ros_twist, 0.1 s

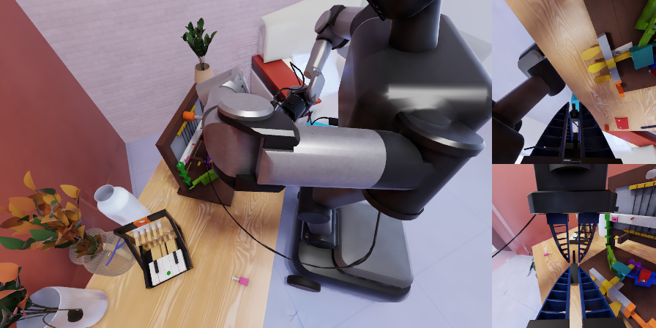R 279 -22 207, 45 87 -21, 85 -49 -21, 12. L 298 6 218, -28 -9 -95, 84 -50 -20, 17. Camera 220 458 796, 13 -55 -83, -97 -22 -1

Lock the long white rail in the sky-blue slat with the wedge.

right_twist: {linear: {x: 0.000, y: 0.000, z: 0.000}, angular: {x: 0.00, y: 0.00, z: 0.00}}
right_gripper: {position: 0.000}
left_twist: {linear: {x: 0.007, y: 0.004, z: -0.005}, angular: {x: 0.00, y: 0.02, z: 0.04}}
left_gripper: {position: 0.017}
